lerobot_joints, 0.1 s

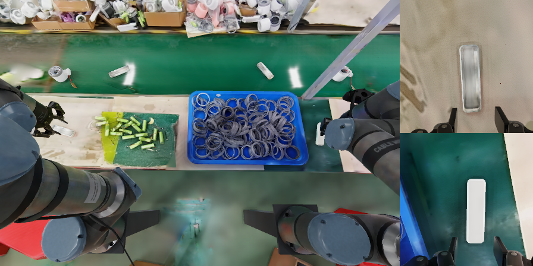R joints -92 -81 -139 -50 90 14, 335 -494 70, 2 0 -100, -28 -96 0, 46. L joints -42 -89 -131 -49 90 -23, 364 559 67, 1 0 -100, 95 -32 1, 47. Camera 76 -1 755, 36 1 -93, 0 -100 -1
{"right_j1.pos": -91.8, "right_j2.pos": -80.6, "right_j3.pos": -138.6, "right_j4.pos": -50.0, "right_j5.pos": 90.0, "right_j6.pos": 14.4, "right_grip.pos": 52, "left_j1.pos": -41.6, "left_j2.pos": -89.3, "left_j3.pos": -131.0, "left_j4.pos": -48.9, "left_j5.pos": 89.7, "left_j6.pos": -22.9, "left_grip.pos": 53}

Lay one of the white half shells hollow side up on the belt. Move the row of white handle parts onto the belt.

{"right_j1.pos": -92.6, "right_j2.pos": -82.5, "right_j3.pos": -139.2, "right_j4.pos": -48.2, "right_j5.pos": 90.3, "right_j6.pos": 14.2, "right_grip.pos": 53, "left_j1.pos": -41.2, "left_j2.pos": -91.6, "left_j3.pos": -130.8, "left_j4.pos": -47.9, "left_j5.pos": 90.1, "left_j6.pos": -25.1, "left_grip.pos": 53}
